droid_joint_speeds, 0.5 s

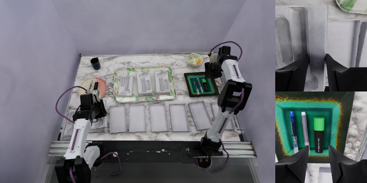R joints -16 119 103 -52 -7 -16, 446 -423 98, 40 1 -92, 2 -100 0, 39. L joints 3 55 37 -35 9 -8, 235 286 89, 58 -14 -80, 6 -98 21, 35. Camera -151 58 962, 51 1 -86, -4 -100 -3

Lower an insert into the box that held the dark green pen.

[0.00, 0.00, 0.00, 0.00, 0.00, 0.00, 0.53, -0.01, -0.01, -0.01, 0.00, -0.01, -0.01, 0.71]
